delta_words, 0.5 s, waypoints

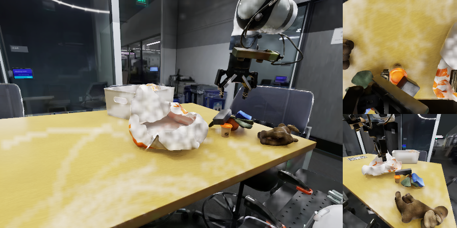R 239 104 642, -4 100 5, -100 -3 -5, 83. Camera 296, 1 26 96, 100 -4 0

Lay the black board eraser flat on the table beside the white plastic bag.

R right 8 down 29 away 132 tipaway 3 cw 37 tipright 13 close 6
